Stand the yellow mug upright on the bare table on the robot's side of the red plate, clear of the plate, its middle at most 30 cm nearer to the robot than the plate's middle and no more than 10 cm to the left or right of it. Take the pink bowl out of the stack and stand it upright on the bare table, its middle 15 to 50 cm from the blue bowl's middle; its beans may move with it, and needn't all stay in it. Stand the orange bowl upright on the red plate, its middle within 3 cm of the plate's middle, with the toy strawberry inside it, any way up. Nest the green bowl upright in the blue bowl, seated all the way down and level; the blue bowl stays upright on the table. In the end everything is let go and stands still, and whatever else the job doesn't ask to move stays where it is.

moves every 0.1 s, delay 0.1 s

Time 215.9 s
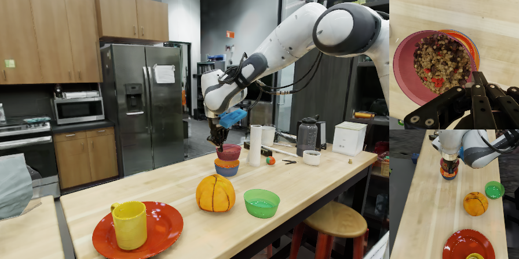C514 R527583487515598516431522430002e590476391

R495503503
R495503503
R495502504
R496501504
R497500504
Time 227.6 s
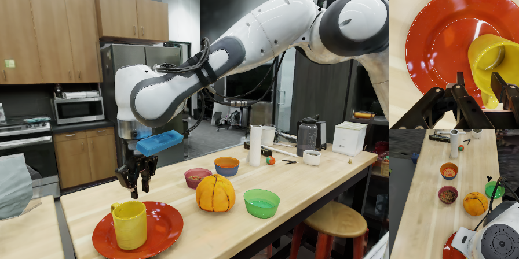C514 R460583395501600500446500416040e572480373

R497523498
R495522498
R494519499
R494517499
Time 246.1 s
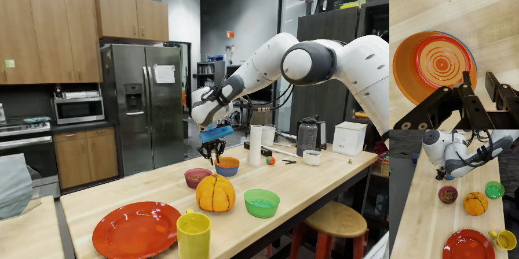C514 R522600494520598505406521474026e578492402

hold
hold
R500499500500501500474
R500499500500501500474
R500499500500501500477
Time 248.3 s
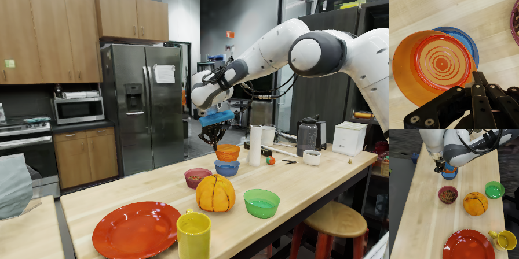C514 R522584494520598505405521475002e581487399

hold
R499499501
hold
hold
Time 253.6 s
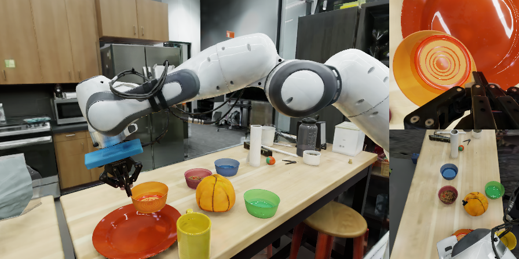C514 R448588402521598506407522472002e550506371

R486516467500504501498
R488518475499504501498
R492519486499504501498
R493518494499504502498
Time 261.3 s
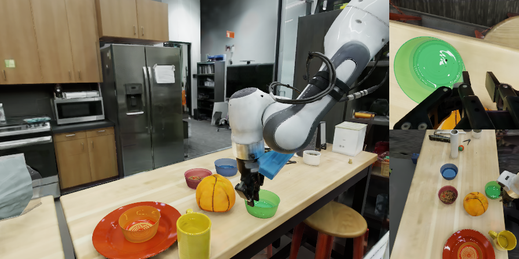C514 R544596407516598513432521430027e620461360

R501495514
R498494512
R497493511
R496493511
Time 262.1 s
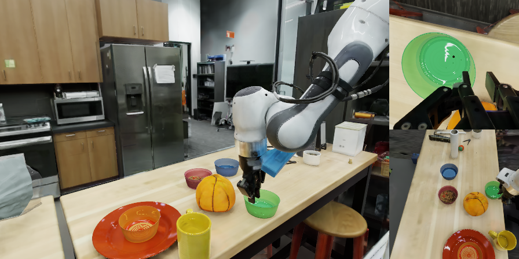C514 R544595410514598515432520430027e622461360

R498500501
hold
hold
hold
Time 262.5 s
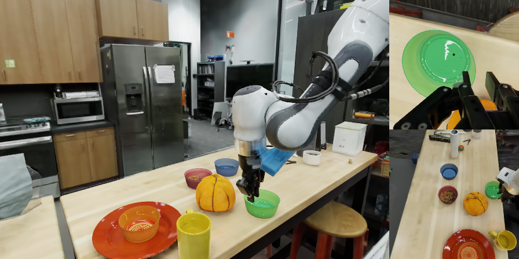C514 R544595410514598515432520429027e621461360

hold
R500507501
R500511501
R500514502
R500515502
R500515502
R500514502
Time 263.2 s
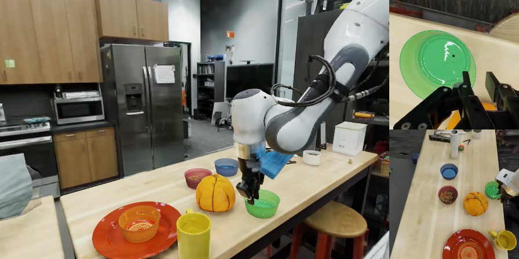C514 R544598411514598515433521429027e619461361

R501514502
R501513501
R501510501
R501507500
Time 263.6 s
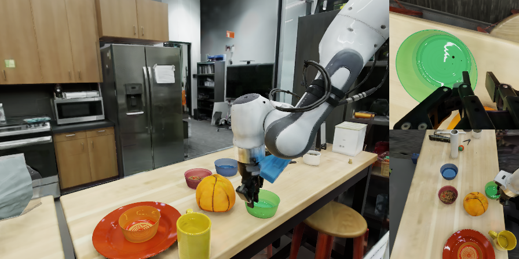C514 R544601411515598515433521428027e617461362

R500505500
R500503500
R500503500
R501503499
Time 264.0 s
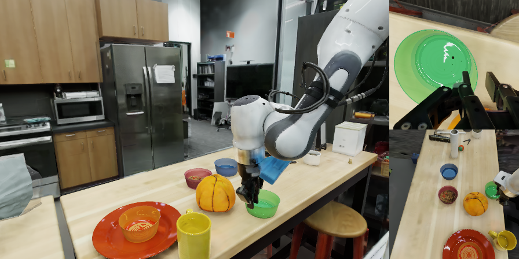C514 R544601411514598515433521428027e616461362

R501502499
R501502498
hold
hold
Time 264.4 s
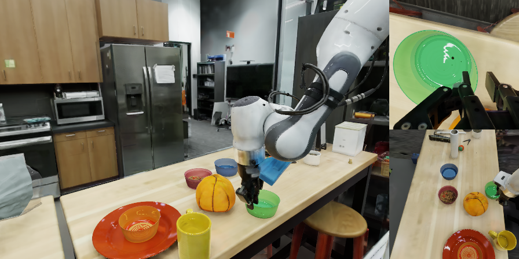C514 R544602411514598515432521429027e615461362

hold
hold
hold
R500499500500500500473
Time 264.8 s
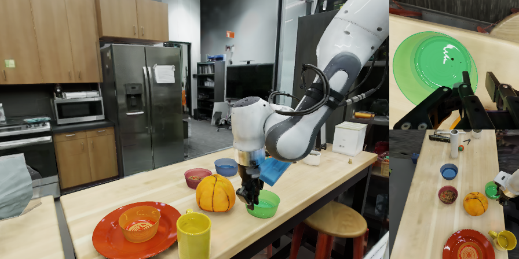C514 R544602411514598515432521430027e615461362

R500499500500500500473
R500499500500500500477
R500499500500500500486
hold
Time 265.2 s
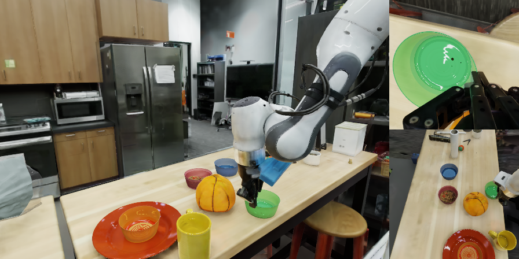C514 R544602411514598515432521430002e616461362

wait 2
R500481500
R500463500
R500441500
R500426498
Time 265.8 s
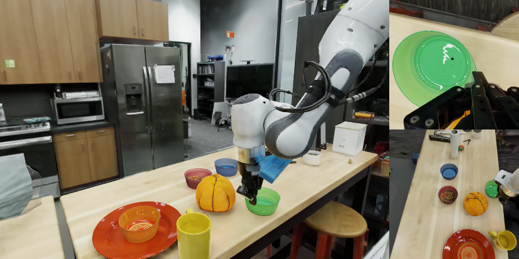C514 R544596413515598516431522431002e620461360

R500441494
R501462492498497500498
R502483490497497500498
R501495490496497499498
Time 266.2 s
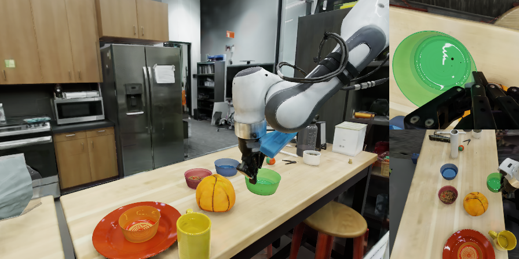C514 R544582414513597518430522432002e629461356

R501500490496498498498
R501500490496498498498
R499500493497498499498
R499499496
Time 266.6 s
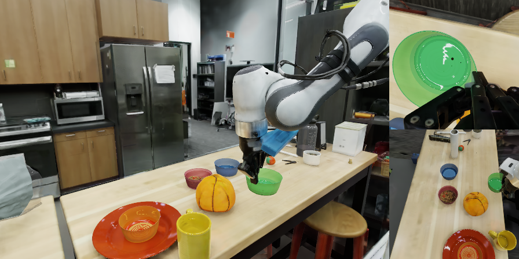C514 R545582411514598515432521430002e630461356

R499498499
R499498501
R499498501
R499498501
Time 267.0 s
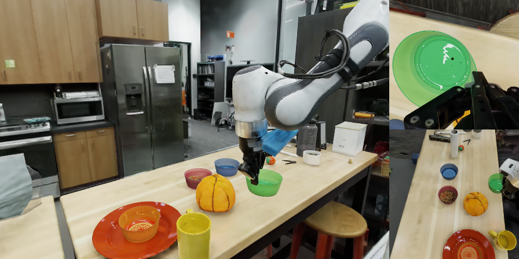C514 R545582411514598515432521429002e630461356

hold
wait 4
R502500515
R504500530
R506500538
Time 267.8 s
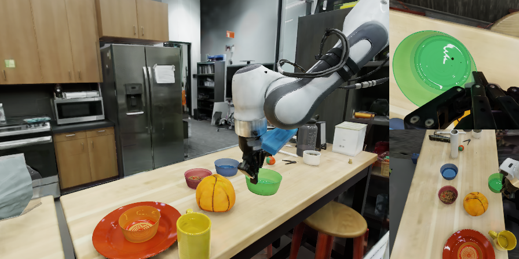C514 R545581413514598514432520429002e630461356

R504501548
R501503553
R497505557
R496507547
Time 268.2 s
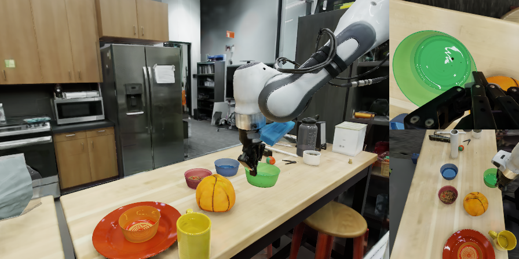C514 R546579424513598513431518430002e628461359

R492508548502499498498
R488508550
R486507555
R487508546
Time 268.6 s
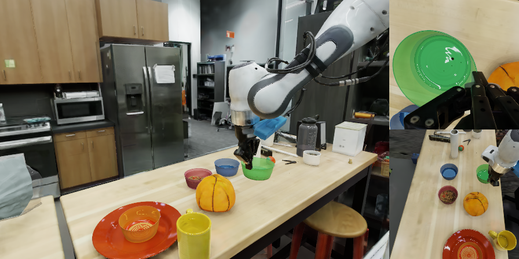C514 R544579436514598513432520429002e621461363

R485509546
R482509547
R480508552
R483509545
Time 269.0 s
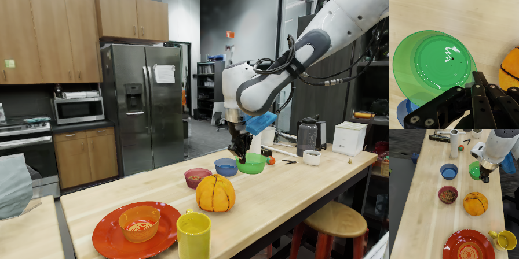C514 R541578447514598514432520429002e613462368

R483510546
R481510547
R479509552
R483509544
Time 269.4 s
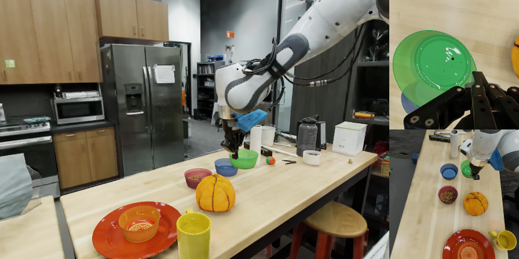C514 R536578459514598514432520429002e605464373

R484510545
R484510547
R482509551
R486509543
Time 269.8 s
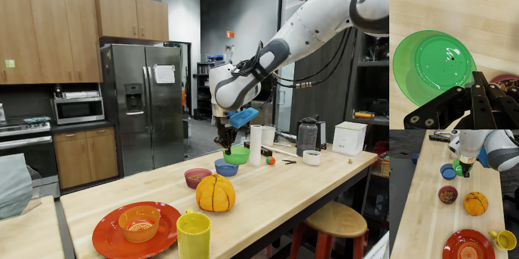C514 R531578470513598515432520429002e597468378

R487514544
R487519546
R489519540
R492528535
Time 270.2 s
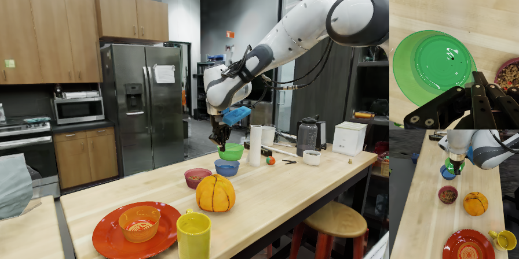C514 R527579480513598515432520429002e590473384

R494536529
R496533521
R497534516
R497533513
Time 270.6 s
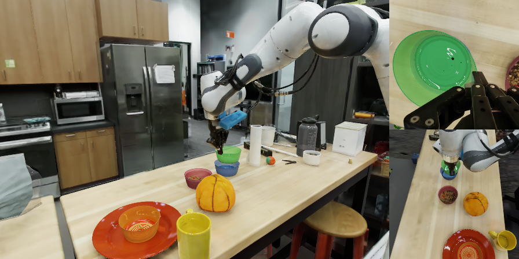C514 R526586485516598514432521429002e585477388

R497532511
R498531510
R499528509
R499525509
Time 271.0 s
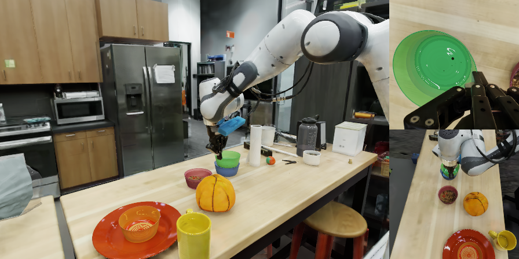C514 R525592485516598514433521429002e583480390

R500525508
R500523507
R499522507
R500522506
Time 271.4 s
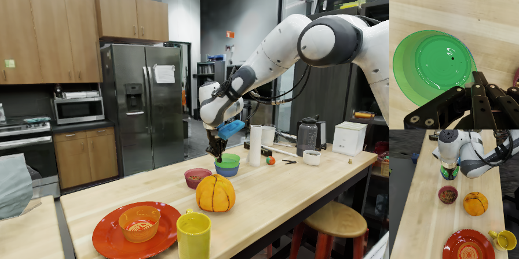C514 R525595486516598514433521429002e582481391

R500520506
R500517506
R500514506
R500513506
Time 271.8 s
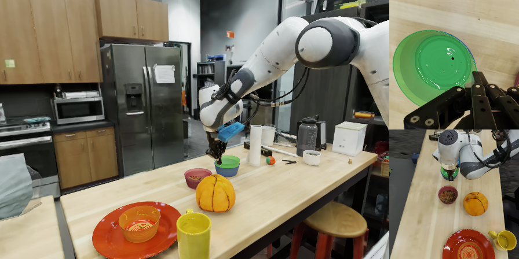C514 R525597486516598514433521429002e581482391

R500512506
R500512506
R501511505
R501508503
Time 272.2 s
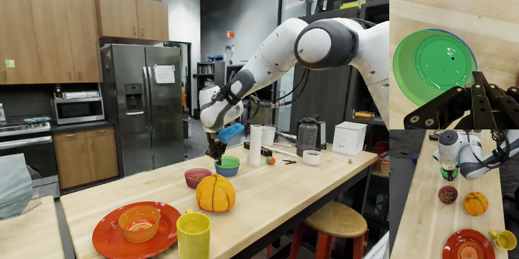C514 R525599487515598514432521429002e581482392

R500504501
hold
hold
hold
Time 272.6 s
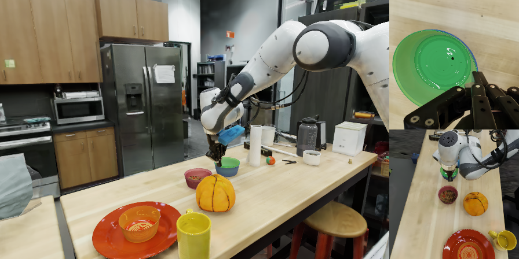C514 R525600487515598514432521429002e581483393

R500500500501500500524
R500499500501500500524
R501500499500500500522
R502500499500500500513
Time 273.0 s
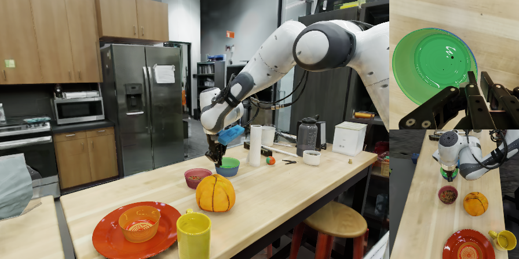C514 R525600488514598515432521429022e581483393

R502500499
R502500499
R502499499
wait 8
R503487499
R505477499
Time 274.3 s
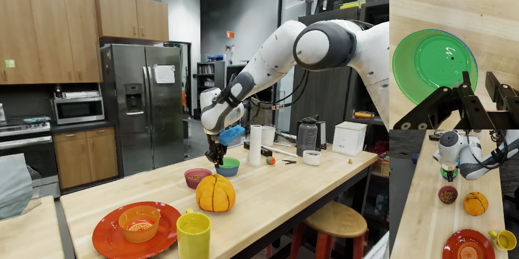C514 R525600487514598515432520429027e582482392

R517474498500499500540
R529475496499498500540
R542484493499495501540
R549492491498492503534
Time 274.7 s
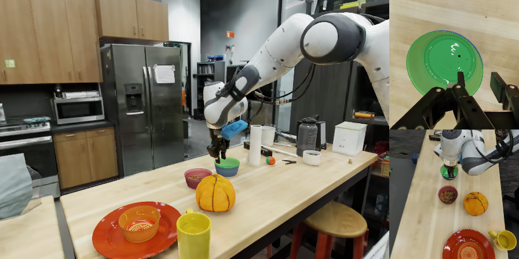C514 R532593488512598516433520428052e587477390

R548498491499490504525
R548501490499488506516
R547502489499487507507
R546502488498487508500
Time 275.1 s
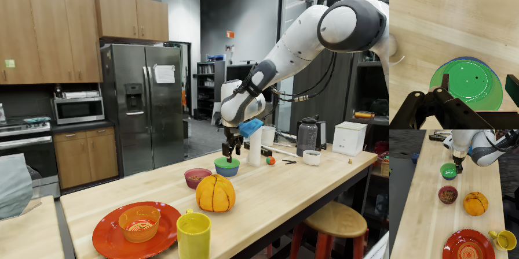C514 R545593487507598516440517422073e595473388

R546501490498486509500
R545501491498486510500
R544500493499486510500
R543500497499486510500
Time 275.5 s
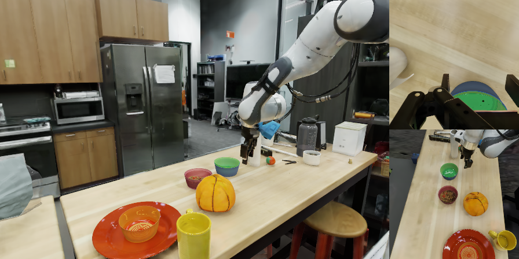C514 R560595485497599515449511414073e603469385

R543500501500486509500
R542500504500486509500
R540501511500486509500
R538501517500486509500
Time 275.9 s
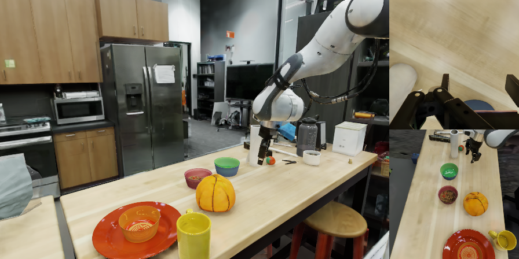C514 R575595486486598513461506408073e610467384

R536501521500486509500
R532502527499485509500
R527503535498485509500
R523504542498485509500
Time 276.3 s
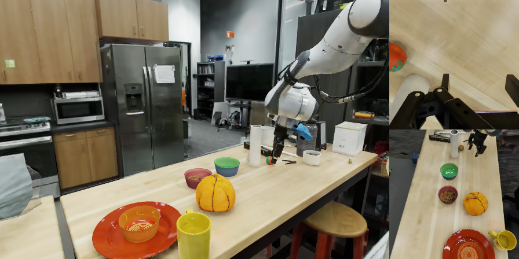C514 R588595490477597511473504404073e613468387

R518507550498485509500
R513510554498486509500
R509511555498487509500
R504511545499490507500
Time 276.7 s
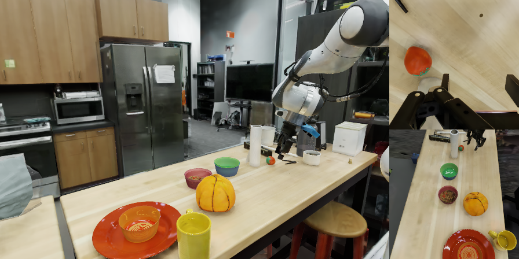C514 R596595501469595506485501401073e614472395

R500510542499492506500
R497509537499494505500
R496507535499495504500
R496506531499496504500
